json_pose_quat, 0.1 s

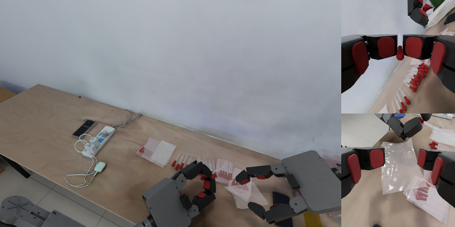R 392 -282 151, -1 83 -56, 100 3 2, 51. L 478 -165 182, 61 -79 -5, -50 -34 -79, 1. Base. Camera 133 0 804, 75 0 -66, 0 -100 -1
{"right": {"position": [0.392, -0.282, 0.151], "rotation": [0.329, -0.612, -0.637, -0.334], "gripper": 0.051}, "left": {"position": [0.478, -0.165, 0.182], "rotation": [0.002, -0.440, 0.574, -0.691], "gripper": 0.001}, "base": [0.000, 0.000, 0.000]}

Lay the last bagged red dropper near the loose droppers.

{"right": {"rotation": [0.330, -0.612, -0.636, -0.334], "gripper": 0.041}, "left": {"position": [0.528, -0.165, 0.176], "rotation": [-0.043, -0.541, 0.483, -0.687], "gripper": 0.000}}
